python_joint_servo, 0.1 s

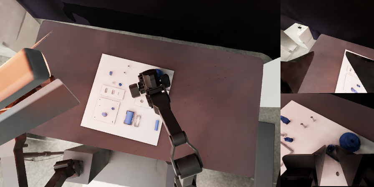R joints 26 118 77 -15 0 1, 450 -32 33, 50 25 -83, 43 -90 -1, 26. L joints 18 74 80 -45 1 0, 350 363 302, 74 23 -63, 31 -95 2, 86. Camera 221 -38 965, 17 3 -98, 13 -99 -1
right.servo_j([0.450, 2.054, 1.337, -0.261, -0.001, 0.009])
right.gripper.move(0.026)
left.servo_j([0.319, 1.284, 1.392, -0.790, 0.019, -0.008])
left.gripper.move(0.086)

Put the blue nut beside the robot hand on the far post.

right.servo_j([0.453, 2.056, 1.335, -0.259, 0.007, 0.009])
right.gripper.move(0.005)
